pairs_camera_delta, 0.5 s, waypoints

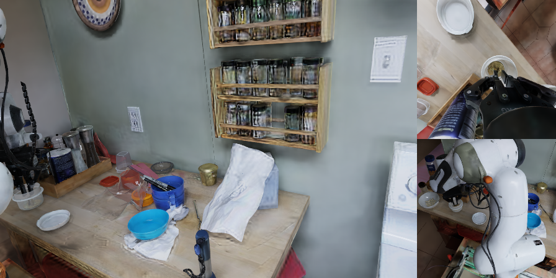R -638 187 1012, 10 96 28, -97 16 -17, 19. Camera 521, -9 -93 -34

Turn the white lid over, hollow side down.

position x=+54 y=-37 z=-63 rotation rx=-14.4 ry=+22.2 rz=+12.1 grip=+1
